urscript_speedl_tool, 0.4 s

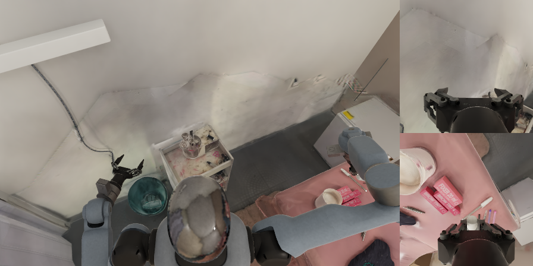R 698 1011 441, 47 88 -6, 17 -2 99, 23. L -336 971 513, 26 27 93, 96 -3 -26, 103. Camera 1398, -2 83 55, 100 2 0

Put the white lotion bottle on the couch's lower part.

speedl(in_tool([-0.166, -0.242, 0.078, 0.49, -0.29, -0.11]), a=5) # right
rq_move(255) # right
speedl(in_tool([0.000, 0.000, 0.000, 0.00, 0.00, 0.00]), a=5) # left
rq_move(0) # left
